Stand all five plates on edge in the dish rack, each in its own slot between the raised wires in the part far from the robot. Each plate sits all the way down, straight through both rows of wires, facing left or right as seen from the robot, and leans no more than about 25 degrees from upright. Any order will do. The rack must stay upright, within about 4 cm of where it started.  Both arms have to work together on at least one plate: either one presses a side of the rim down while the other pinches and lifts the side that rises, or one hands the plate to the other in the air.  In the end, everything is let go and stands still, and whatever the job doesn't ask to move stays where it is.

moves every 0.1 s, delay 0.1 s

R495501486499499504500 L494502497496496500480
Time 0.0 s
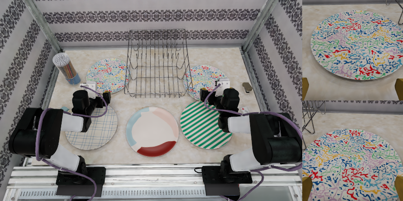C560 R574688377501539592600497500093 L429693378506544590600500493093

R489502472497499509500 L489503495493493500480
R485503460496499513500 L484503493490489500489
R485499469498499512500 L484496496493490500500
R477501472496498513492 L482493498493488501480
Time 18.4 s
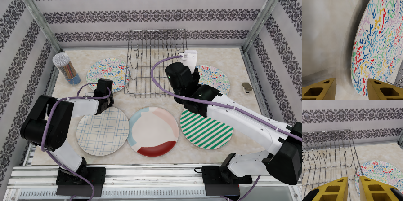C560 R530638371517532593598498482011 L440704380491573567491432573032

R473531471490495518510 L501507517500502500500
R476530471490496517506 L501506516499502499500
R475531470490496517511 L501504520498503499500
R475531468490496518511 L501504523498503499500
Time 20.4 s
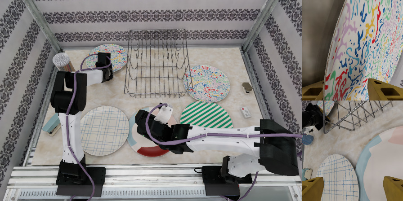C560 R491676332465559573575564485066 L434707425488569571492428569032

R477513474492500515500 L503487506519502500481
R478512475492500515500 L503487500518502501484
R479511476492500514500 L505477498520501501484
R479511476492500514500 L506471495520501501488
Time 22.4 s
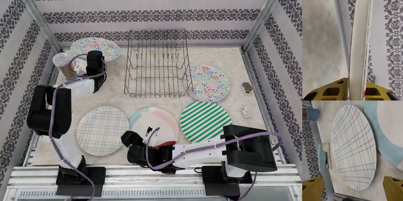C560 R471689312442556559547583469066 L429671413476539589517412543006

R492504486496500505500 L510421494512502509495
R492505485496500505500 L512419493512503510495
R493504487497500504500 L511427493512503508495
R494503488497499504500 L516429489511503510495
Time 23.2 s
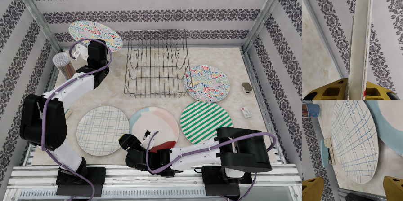C560 R468690309438554558541584465066 L438649410475530592540417538006

R499503492 L533454469504506514495
R499503492 L533464468502506514495
R499503493 L532470467501505514495
R500502496 L529474466500505513495
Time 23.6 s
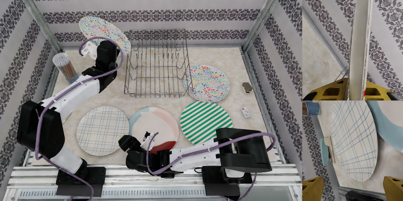C560 R468690308437553557540585465066 L450644402479530593556426536006

R500501498 L528475464499505514495
L526475462499504515495
L523475464500503514495
L522471464500503515495
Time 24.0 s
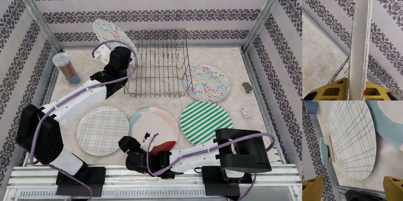C560 R468691307437554556540584465066 L462645393481533593571439536006

L521468464501503515495
L517464467502503513495
L513464470503502511495
L508466474504501509495
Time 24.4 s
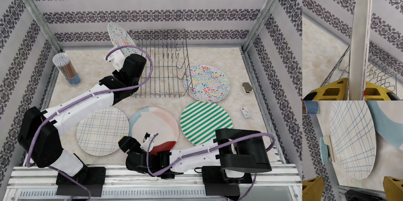C560 R468691307437554556540584465066 L472644384482535592583455533006

L505469477504500507495
L500471482504500504495
L500471484505499502495
L499472486505499501495
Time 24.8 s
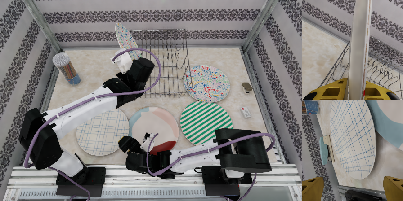C560 R468691307437554556540584465066 L475643379481534592588465531006

L501472485505500501495
L502472486505500501495
L501473486505500501495
L501474487505500500495
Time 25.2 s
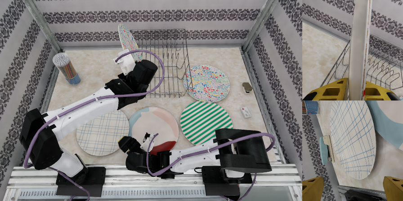C560 R468691307437554556540584465066 L477642377481534592591470530006

L501475487504499500495
L499475489500506521495
L498476491496513542495
L496479493496511537495
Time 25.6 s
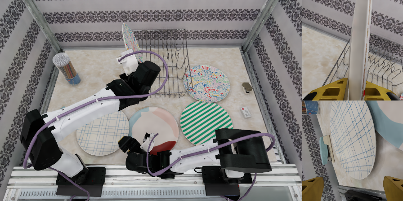C560 R468691307437554556540584465066 L479641375481534592595481526006

L496480494499507524495
L496480494502503511495
L497479494503501504495
L497480494504500500495
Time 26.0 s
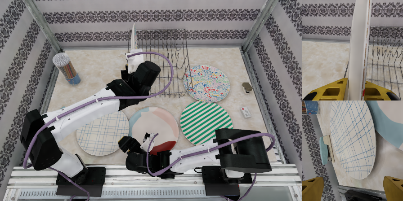C560 R468691307437554556540584465066 L479641375481534592598509517006

L497480494505499498495
L497481495505499497495
L497482496504499496495
L497486498503499496495
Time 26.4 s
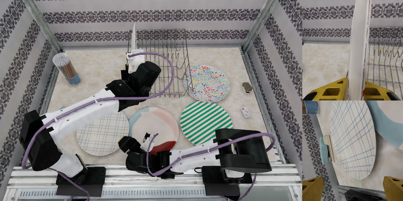C560 R468691307437554556540584465066 L478639374481532593598511517006

L499492499502499497495
hold
L501504500
L501504500
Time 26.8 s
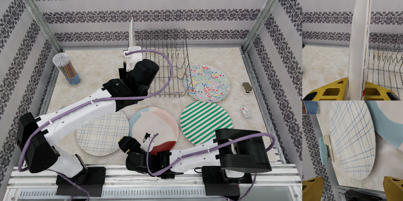C560 R468691307437554556541584465066 L477635373480530593598508518006

L501504500
L501504500
L501504500
L501504500
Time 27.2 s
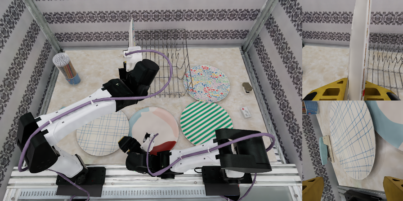C560 R468691307437554556541584465066 L477635373480530593598507518006

L501504500
L501504500
L501504500
L501504500
L501504500
L501504500
L501504501
L501504501
L500505516501501500495
L500506531502502499495
L502506543504503498495
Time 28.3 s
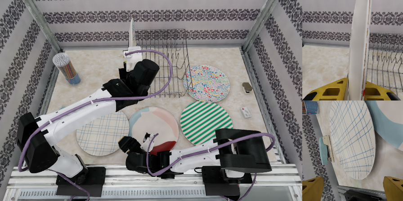C560 R468691307437554556541584465066 L478635374481530594598506518006

L503506538503502499495
L506504539504504498495
L509499542506505496495
L509495550508505494495
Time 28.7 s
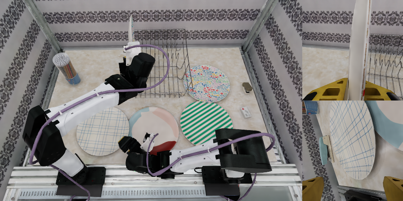C560 R468691307437554556541584465066 L476639384480530593598507518006

L506491541508504495495
L507487541509504494495
L507484544510505493495
L505485552510505493495
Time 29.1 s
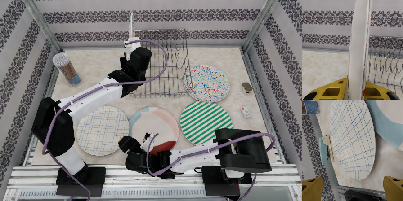C560 R468691307437554556541584465066 L476643395482529594598506518006

L503487542509504494495
L501491541508504495495
L501491542507505496495
L500492550507505496495
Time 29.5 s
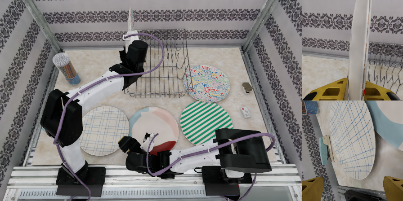C560 R468691307437554556541584465066 L475645406482527595598503518006

L498491543507504496495
L500489529507504497495
L506486516507505497495
L508481512507505497495
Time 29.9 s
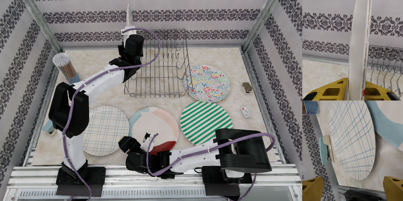C560 R468691307437554556541584465066 L472648416482528594598502518006

L509481511507504496495
L508481510507504496495
L507483510507504497495
L506487509506503497495
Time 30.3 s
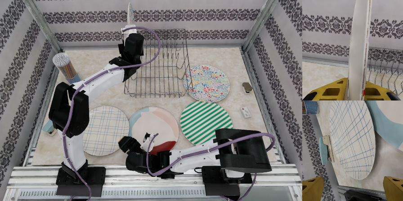C560 R468691307437554556541584465066 L473646417484526595599501516006

L503491507505502498495
L503508508501501500495
L502525509497500502495
L503540509493499504495
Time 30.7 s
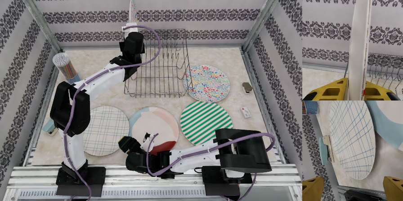C560 R468691307437554556541584465066 L475645419487523597599499514006

L504549508491499505495
L502539505492499504495
L504536503494499501495
L507534502494498497495
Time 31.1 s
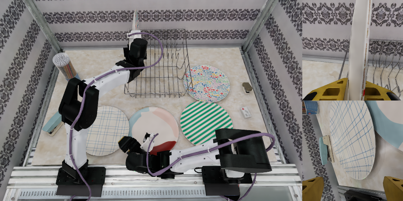C560 R468691307437554556541584465066 L476660422486530594599505513006

L505526501496497497495
L506526500496497496495
L504527498495496497495
L503523498496497497525
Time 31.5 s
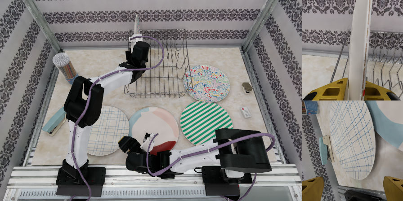C560 R468691307437554556541584465066 L478666424485533593599503514006

L501519496496497498525
L500510480496498500518
L501507465494498501500
L500505454492499502500
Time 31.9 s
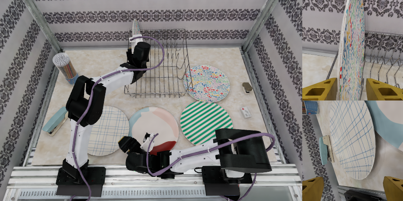C560 R468691307437554556541584465066 L479667424486532594599499515029

L487501449488501503495
L473499450485502503495
L466506455482503504500
L461519456478505505494
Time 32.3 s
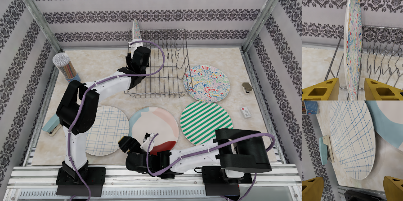C560 R468691307437554556541584465066 L478663413490535593599499511025

L458531456475507507494
L457537453472509508500
L459537451472510508494
L461535449472511507494
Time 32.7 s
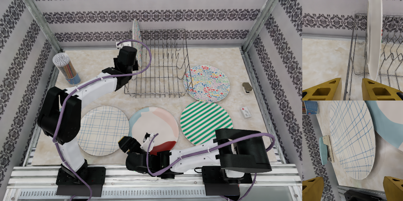C560 R468691307437554556541584465066 L465663405495548588600501505017

L462537447472512507500
L462540445471512507495
L463544444471513507495
L465546442470513507500
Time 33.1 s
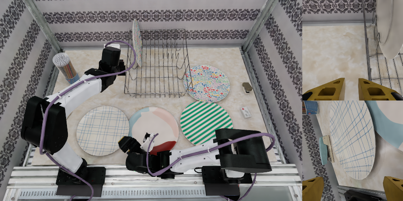C560 R468691307437554556541584465066 L455666398500559581600503498011

L476541449474510506500
L478541448475510505500
L476543446474511505500
L468546441472511505500
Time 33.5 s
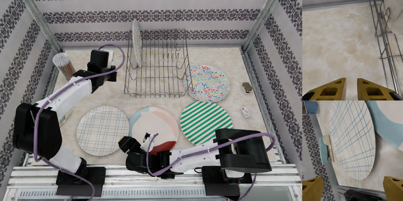C560 R468691307437554556541584465066 L447671391504569572599506489010

L474539447475509504500
L478540445475510503500
L480542442474511503500
L474546438472511503500
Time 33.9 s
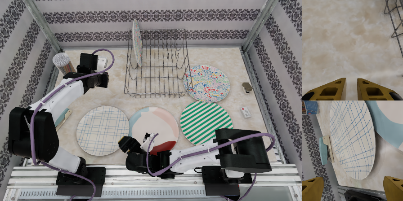C560 R468691307437554556541584465066 L438677385506578562598507481010

L480540443475509502500
L482540441474509502500
L483541439474510501500
L478544435471510501500
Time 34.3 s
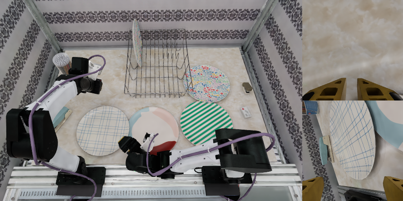C560 R468691307437554556541584465066 L430684378507585552596507474010

L485538441474508500500
L495532447477507499500
L497535445476508498500
L492540441474507498500
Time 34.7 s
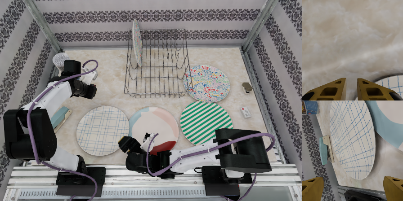C560 R468691307437554556541584465066 L424687373508589544594508468010

L488542439472506499500
L495538444474505498500
L500536445475506497500
L501533445476505497500
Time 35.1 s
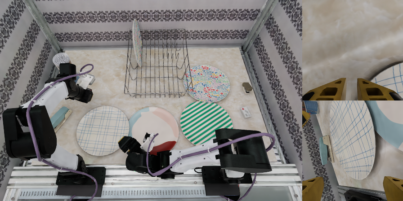C560 R468691307437554556541584465066 L418692369507593537593507463010

L500533445476504496500
L501532446476503496500
L503530447476503496500
L505529447477503496500
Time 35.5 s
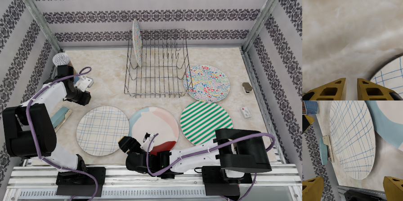C560 R468691307437554556541584465066 L416695367507594533592507461010

L505528447477503495500
L504527447477502495500
L505526449478502495500
L508524450479502495500
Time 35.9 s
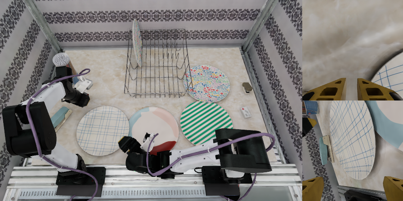C560 R468691307437554556541584465066 L414696365507595530591507459010

L510522452479501495500
L511522452480501495500
L511522453480500495500
L511521453480500495500
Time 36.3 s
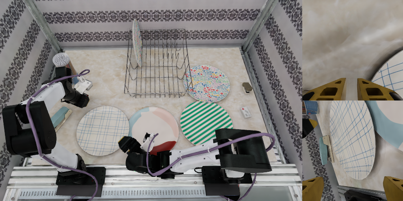C560 R468691307437554556541584465066 L413697364507596528590506458010

L510518458482500495500
L508511467485500496500
L506507475488500497500
L504504481491500498500
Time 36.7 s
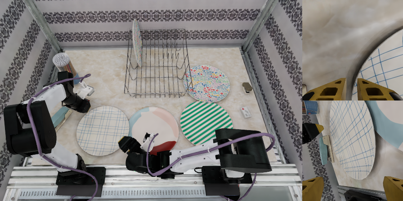C560 R468691307437554556541584465066 L415701357509598518590499457010

L503502486494500498500
L502501491496500499500
L501500495
L500500498
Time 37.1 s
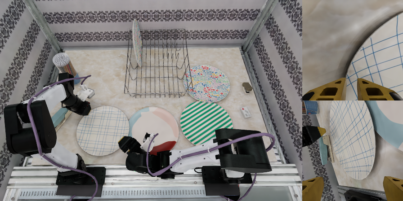C560 R468691307437554556541584465066 L416702353511599512590495458010

hold
hold
hold
R496501503 L499508499501500500490
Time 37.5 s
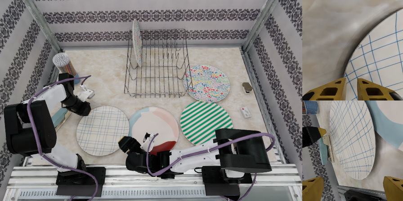C560 R468691307437554556541584465066 L416702353511599511590495458010

R493502505501500501500 L499515497501500500490
R493503505 L499514498
R492503507 L498513505503500501500
R488499508502501504500 L498511511505500501500
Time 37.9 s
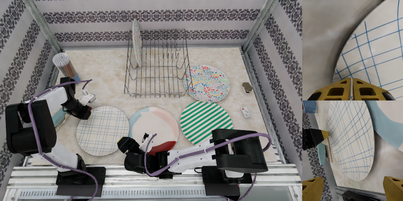C560 R467692307438555556543584465066 L416706348512599507590492458000

R488496507501500505500 L497509511505500501500
R489496508501501505500 L498509508503500501500
R491496509501501505500 L498507507
R490496510501501505500 L498509504501500501500
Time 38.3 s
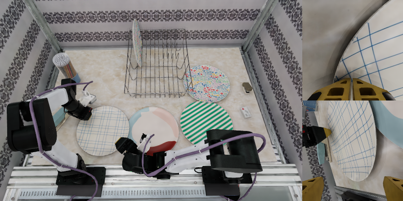C560 R464693307437553556542584467066 L416708349512599508590492458000

R492497511501501504500 L498510503
R491496510501501504500 L498512502499500501500
R491496510501501505500 L498514500498500501500
R491496509501501505500 L498515498
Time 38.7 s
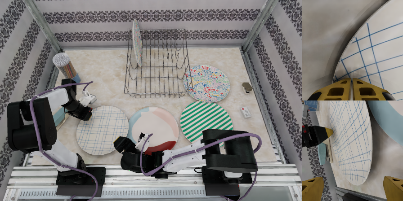C560 R462694308437552557541585468066 L416709349512599507590492458000

R494497509500501504500 L498512499
R495495508500501504500 L498511499
R496495507500501504500 L498511498
R496495507500501504500 L498511498
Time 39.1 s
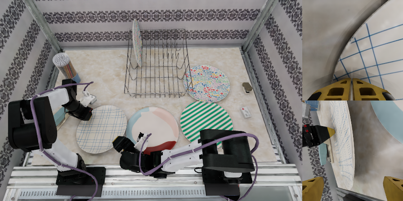C560 R461694309436552557541586468066 L416710349512599507590492458000

R497496506500501503500 L498511498
R497496507500501503500 L498511498
R498497505 L498511498
R498498503 L498511498
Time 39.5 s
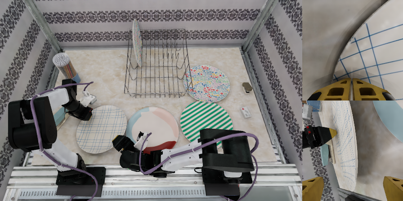C560 R461693310436550558539586468066 L416710349512599507590492458000

L498511498
L498511498
L498511498
L498511498
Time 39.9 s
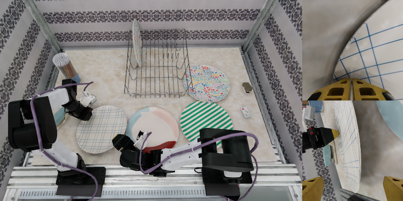C560 R461693311435549558538587468066 L416710349512599507590492458000

R490505505500498501500 L498511498
R480509511501497503500 L498511498
R473516517501497503481 L498511498
R472519518501498503481 L498511498
R478515514501498503469 L498511498
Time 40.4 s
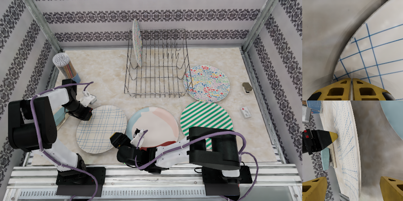C560 R456698316435549559537587469054 L416710349512599507590492458000

R484511510501499503479 L498510498
R491504503501499503471 L498507501500499502500
R494499500501499503481 L498503503502500502500
R496496498501498503480 L496493511504500501500
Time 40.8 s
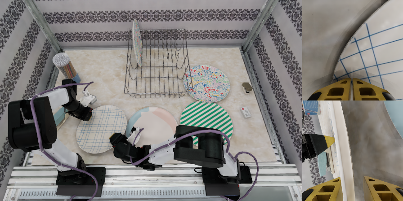C560 R452702320435547560536588470015 L416710349512599507590492458000

R497497497500499502490 L495484517506500501500
R501486494502499506493 L490473532506500502500
R505474490504500510493 L485463545505499501500
R513464483507500510494 L487468540504499501500
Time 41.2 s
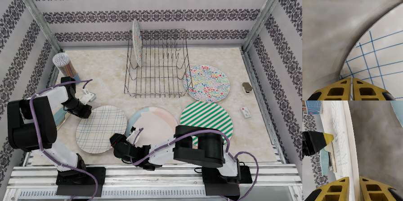C560 R451702320434545560535589471007 L415706354512599510590494457000

R520454479509501510494 L491482522
R522445476510501510494 L497494503
R524441478511502508494 L499497500497500499514
R528442482512504504494 L499495503499500499506
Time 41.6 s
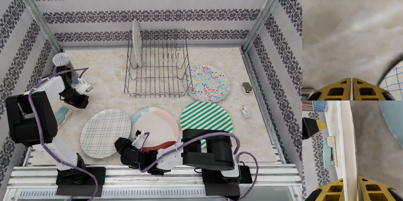C560 R458697314432542561535591477006 L413701361511599511591494458001

R534445484512505500494 L500494505
R529459489510505498494 L500494506
R532463496511505494494 L504494502500498495508
R534465502513506490494 L508494499499497491508
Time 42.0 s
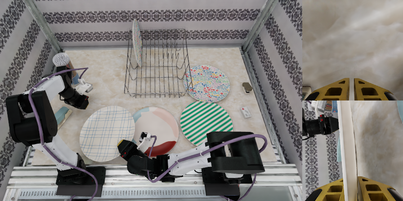C560 R464683308432535564534593485006 L413701360512599509590493458004

R540461504515506488494 L511493496498495488505
R537454509515506488494 L512494493497494486511
R534455516515506487494 L514495491496494484511
R532457521515507486494 L515496489495493483506
